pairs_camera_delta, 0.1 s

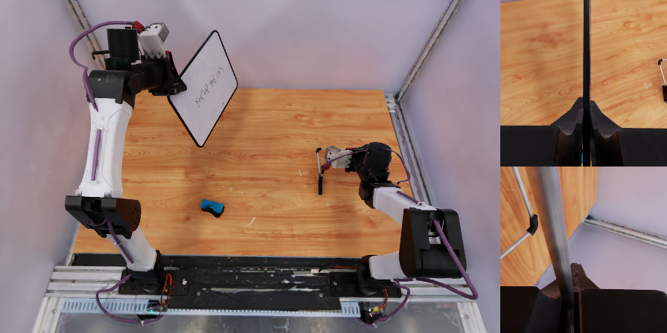R 376 -64 1006, 1 -56 83, 1 -83 -56, 0. L -180 -216 811, 45 -36 82, 89 13 -43, 5. Camera 956, 0 -51 -86

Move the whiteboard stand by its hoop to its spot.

R: position x=+7 y=-5 z=+17 rotation rx=-7.5 ry=+0.9 rz=+0.4 grip=-1 | L: grip=-5
